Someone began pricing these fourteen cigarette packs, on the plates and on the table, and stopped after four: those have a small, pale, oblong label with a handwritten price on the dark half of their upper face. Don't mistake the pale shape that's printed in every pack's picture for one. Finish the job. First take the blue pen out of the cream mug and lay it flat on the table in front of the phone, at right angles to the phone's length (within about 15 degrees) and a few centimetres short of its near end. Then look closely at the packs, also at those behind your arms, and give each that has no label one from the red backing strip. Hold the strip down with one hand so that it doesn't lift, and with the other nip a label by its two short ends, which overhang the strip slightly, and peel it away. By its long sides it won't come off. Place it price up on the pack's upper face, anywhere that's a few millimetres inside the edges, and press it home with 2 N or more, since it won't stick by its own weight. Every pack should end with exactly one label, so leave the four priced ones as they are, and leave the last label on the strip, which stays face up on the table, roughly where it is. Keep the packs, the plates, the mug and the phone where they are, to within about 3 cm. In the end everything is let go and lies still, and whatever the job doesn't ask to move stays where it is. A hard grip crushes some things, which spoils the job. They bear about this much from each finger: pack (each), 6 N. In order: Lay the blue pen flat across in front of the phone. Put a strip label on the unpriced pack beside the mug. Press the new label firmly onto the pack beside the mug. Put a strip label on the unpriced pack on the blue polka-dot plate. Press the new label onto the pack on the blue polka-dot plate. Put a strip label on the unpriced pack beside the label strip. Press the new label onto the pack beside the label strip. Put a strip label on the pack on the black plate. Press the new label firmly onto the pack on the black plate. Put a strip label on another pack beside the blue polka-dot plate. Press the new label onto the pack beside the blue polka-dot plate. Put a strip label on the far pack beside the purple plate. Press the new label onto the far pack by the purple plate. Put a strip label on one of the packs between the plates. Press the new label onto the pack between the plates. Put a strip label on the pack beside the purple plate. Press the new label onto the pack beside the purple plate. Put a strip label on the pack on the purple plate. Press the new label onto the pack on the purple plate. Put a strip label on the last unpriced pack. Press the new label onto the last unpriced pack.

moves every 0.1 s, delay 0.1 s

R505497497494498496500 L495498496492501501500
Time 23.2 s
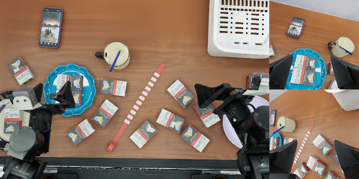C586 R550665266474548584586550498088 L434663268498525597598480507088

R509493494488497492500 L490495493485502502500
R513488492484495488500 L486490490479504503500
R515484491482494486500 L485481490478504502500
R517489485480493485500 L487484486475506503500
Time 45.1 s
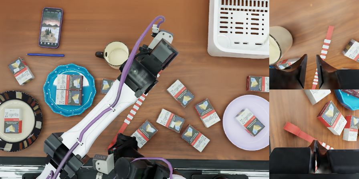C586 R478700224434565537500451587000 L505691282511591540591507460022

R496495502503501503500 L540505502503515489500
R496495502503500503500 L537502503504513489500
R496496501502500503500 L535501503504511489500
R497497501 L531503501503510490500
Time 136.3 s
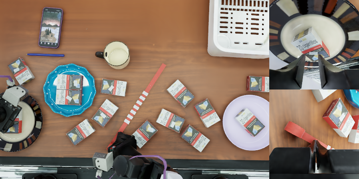C586 R477707224436567538499450587000 L381698238499600505584504447020

L500503496500500500481
L500507495498500499500
L501511495496501498500
L501514494495501498500
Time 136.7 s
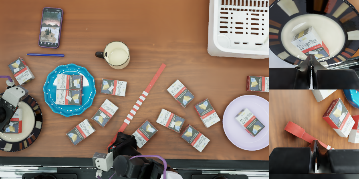C586 R477707224436567538499450587000 L381697238498600506584505447000

L502517494494501497500
L502516494494501497500
L501513495495500498500
L500510496497500499500
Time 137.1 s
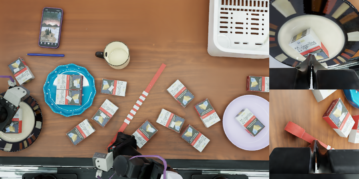C586 R477707224436567538499450587000 L382700237500600503585502447000

L500508496
L500508496
L500508496
L500507496497500499500
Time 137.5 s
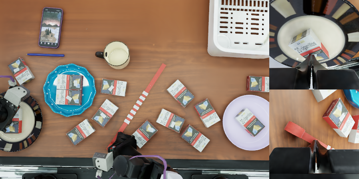C586 R477707224436567538499450587000 L382700237500600503585502447000

L500506496
L500503497
L500502497
L501502497
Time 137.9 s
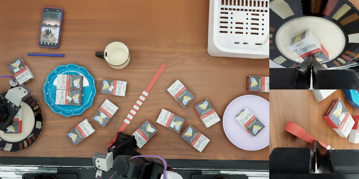C586 R477707224436567538499450587000 L382701237500600502585501447000

L501502497
L501502498
L500502497
L500502497
L500501497
L501501498
L501501498
L501501498
L499491501503501502500
L497481504507501504500
L497469504508501504500
L497458505509500504500
L502456508508500503500
L505456512508500503500
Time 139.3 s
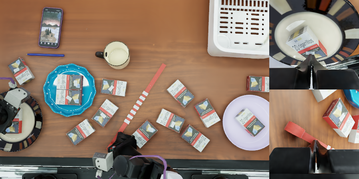C586 R477707224436567538499450587000 L383697235500600503584501446000

L517463518509500503500
L530470520509500502500
L540476521509499501500
L542479520509497500500
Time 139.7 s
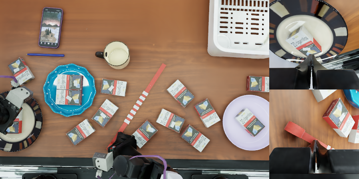C586 R477707224436567538499450587000 L390692238500600504582502442000

L542481519508495500500
L542483518508494499500
L543483518509494499500
L543483519509493499500
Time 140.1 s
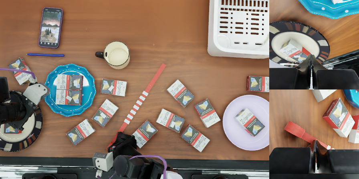C586 R477707224436567538499450587000 L402692240501600504581502441000

L544483520509493498500
L544483522510493498500
L544483525510494498500
L545483527510494497500
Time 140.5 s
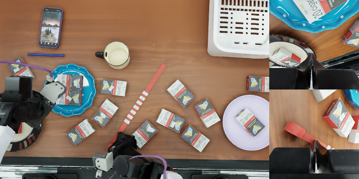C586 R477707224436567538499450587000 L417692241502600504581501442000

L546483529511494497500
L547483529511494496500
L548483529511494496500
L549482530511494496500
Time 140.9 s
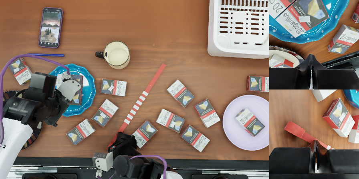C586 R477707224436567538499450587000 L430692243503600504581500442000

L550483530511494495500
L550483530511494495500
L551483530511494495500
L551482530511495495500
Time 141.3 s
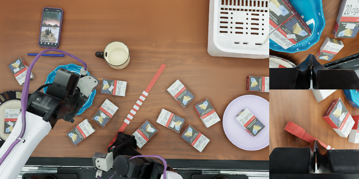C586 R477707224436567538499450587000 L444692246504600505582500442000

L552482530511495495500
L552482529511495494500
L553481528510495494500
L553481526510495494500
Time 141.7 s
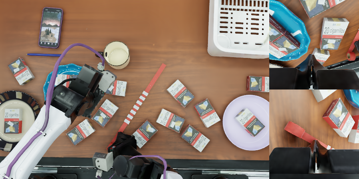C586 R477707224436567538499450587000 L457692250505600507582500443000

L553481526510495494500
L553482524509495494500
L552482524509496494500
L552482523508496494500
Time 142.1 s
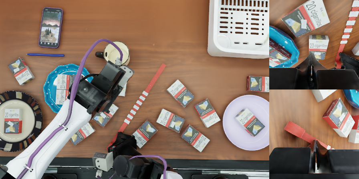C586 R477707224436567538499450587000 L472693255507599510582500443000

L552483522508496494500
L552483521508496494500
L552486520508496494500
L551487519507496494500
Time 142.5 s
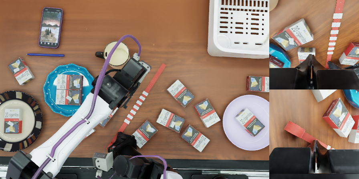C586 R477707224436567538499450587000 L484694258508599511582499443000

L549491519507496494500
L544492518507496494500
L536491515507497495500
L530490514507497495500
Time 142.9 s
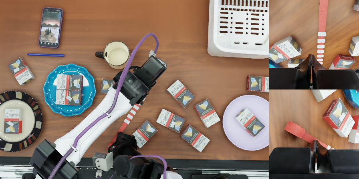C586 R477707224436567538499450587000 L497699261509599511583499444000

L527488514507497494500
L524487514508497494500
L522485514508497494500
L521485514508498494500
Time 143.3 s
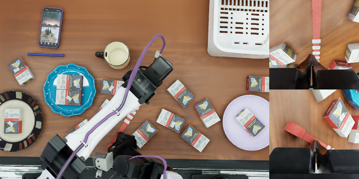C586 R477707224436567538499450587000 L500702261508599510583499444000

L521484515508498493500
L520485515508498493500
L519484515508498493500
L519485516509498493500
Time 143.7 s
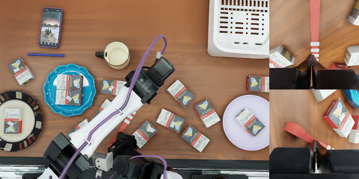C586 R477707224436567538499450587000 L501704261508599510583499444000

L519486515509498493500
L519485515509498493500
L517484514508498493500
L516484513508498494500
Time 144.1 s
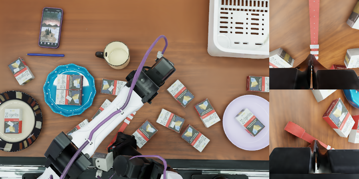C586 R477707224436567538499450587000 L502704262509599511583499444000

L515484512507498494500
L514484512507498494500
L514484512507498494500
L513484511507499495500
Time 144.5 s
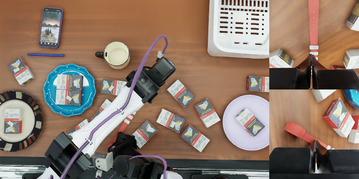C586 R477707224436567538499450587000 L503704262510599513584499445000

L511484510506499495500
L509486508505499496500
L505489505503500497500
L501492502
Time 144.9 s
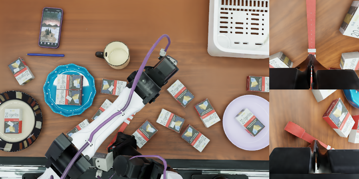C586 R477707224436567538499450587000 L505702264513598517584498446000

L500493501
L499493500
L499493500
L499493500
L499494500
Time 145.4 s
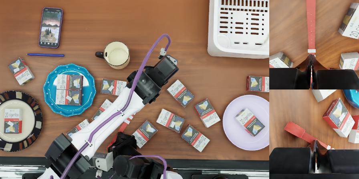C586 R477707224436567538499450587000 L506701265513597518584498446000

L499497500
L498501499
L498504499
L498504499
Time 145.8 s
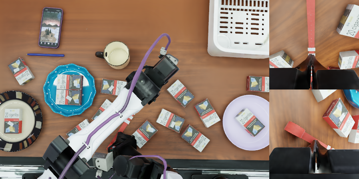C586 R477707224436567538499450587000 L506700265514597519584498446000

L498504499
L498504499
L498504499
L499504498
L499504498
L499504498
L499509498498500502535
L499514498498500502535
L499519497497500503530
L498522497497500504500
L497525496496500504500
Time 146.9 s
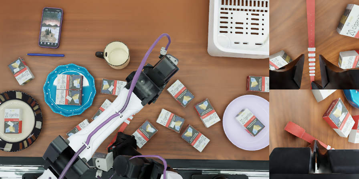C586 R477707224436567538499450587000 L506700265514597519584498446035

L497527496496500504500
L497528496496500504500
L497527496496500504500
L497526496496500504500
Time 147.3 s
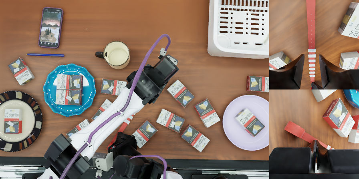C586 R477707224436567538499450587000 L505702264513598517584498446035

L497525496496500504500
L497523497496500504500
L497522497496500504500
L498521497497500503500
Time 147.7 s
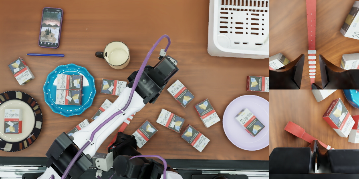C586 R477707224436567538499450587000 L505705264512598516584499446035

L498518497497500503500
L499515498498500502500
L499515498498500502500
L499515498498500502500
L499515497498500502500
L498515497497500503500
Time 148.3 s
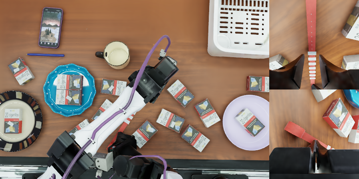C586 R477707224436567538499450587000 L505706264511598516584499445035

L498512497498500502500
L499507498
hold
hold
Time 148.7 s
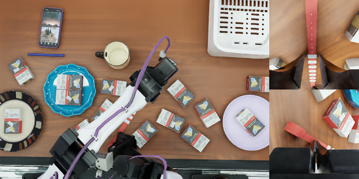C586 R477707224436567538499450587000 L505708264510599514584500445035

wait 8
L500502499499500501476
L500502499499500500476
L499501499500500501481
L499501500500500501492
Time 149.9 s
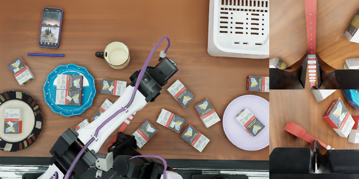C586 R477707224436567538499450587000 L505708264510599514584499445019

L500499500500500500492
L501496501501500500492
L502493503
L503490505502500499490
L505487506
L506484508503500497490
L507479509504500497490
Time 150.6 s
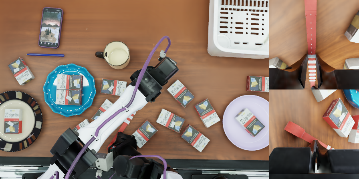C586 R477707224436567538499450587000 L505709264509599513584499445019

L508475511505500496490
L508469511505500496490
L508466511505500496490
L507471511505500496490
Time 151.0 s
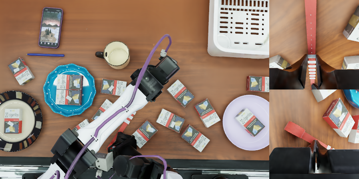C586 R477707224436567538499450587000 L505705264510599514584499445019

L506477509504500496490
L502485505502500498490
L501486504
L501486504
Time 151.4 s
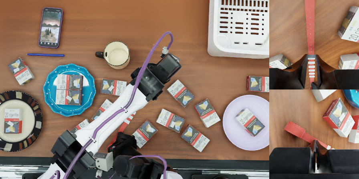C586 R477707224436567538499450587000 L507703265511598515584499445019

L502486505502500498490
L502487505503500498490
L502489504
L501492502
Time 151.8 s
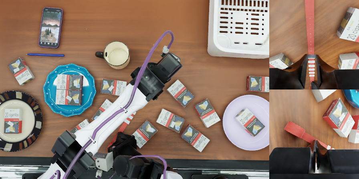C586 R477707224436567538499450587000 L507701266512598516584499445019

L500493502
L500493502
L500493502
L501493501
L501493501
L501493501
L500494501
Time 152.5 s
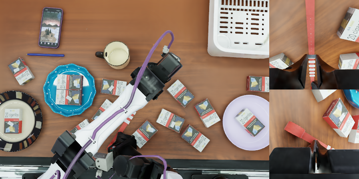C586 R477707224436567538499450587000 L507701266512598516584499445019

L500495501
hold
L500502499
L500505499
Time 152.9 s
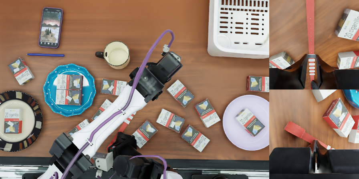C586 R477707224436567538499450587000 L507698267513597518584499445019

L500505499
L499505499
L499505499
L499505499
L499505499
L500504499
L500503500
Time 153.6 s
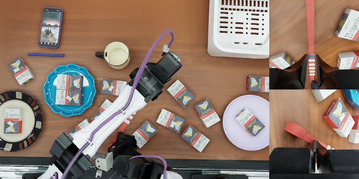C586 R477707224436567538499450587000 L507699266513598518584499445019

L500503500
R495494502501500502500 L497496498
R491487504503500505500 L494488496
R491487504503500505500 L484482490498500501490
R491488504503500505500 L475475484
R492488505503500505500 L466474478
R492488505503500505500 L463473479499500500490
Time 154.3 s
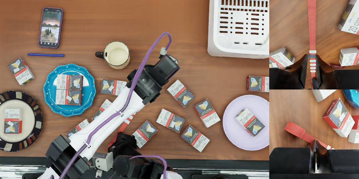C586 R477707224436567538499450587000 L503698263511598515584500445019

R492488505503500505500 L463479481
R491488504503500505500 L466487483500500498490
R491488504503500505500 L466495482
R492488504503500505500 L467497482499501499490
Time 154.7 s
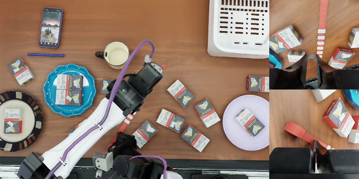C586 R477707224436567538499450587000 L489692254508599514584501446019

R492488505503500505500 L468496483
R492488505503500505500 L470495483499501498490
R492488504503500505500 L469495482
R491488504503500505500 L469495481499501498490
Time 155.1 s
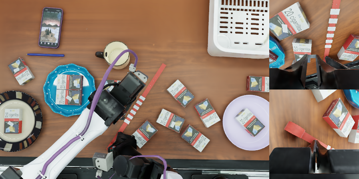C586 R477707224436567538499450587000 L479692249507599513584501446019

R491488504503500505500 L468497480
R492488504503500505500 L467498479498501499490
R492488505503500505500 L467498479
R492488505503500505500 L467499479497501499490
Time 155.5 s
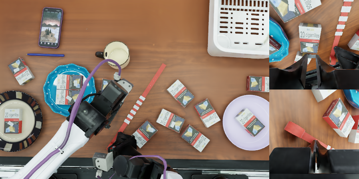C586 R477707224436567538499450587000 L466691241505599513584502447019

R492488505503500505500 L467500478497501499490
R491488504503500505500 L467500477497501499490
R491488504503500505500 L467503477497501499490
R491488504503500505500 L466504477497502500490
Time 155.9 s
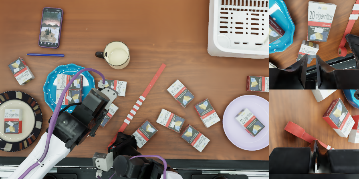C586 R477707224436567538499450587000 L454691235505599512585502447019

R492488504503500505500 L471508480497502500490
R492488505503500505500 L477511483497502499490
R492488505503500505500 L486514488497502499490
R492488505503500505500 L492515492497502499490
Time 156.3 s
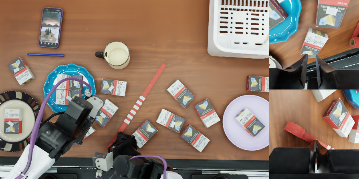C586 R477707224436567538499450587000 L445694229503599510585503447019

R493480502502500505500 L499515497498502498490
R495473501502500506500 L502514499498501498490
R495474501502500506500 L502511499498501498490
R495469502502500506500 L502511498496500499490
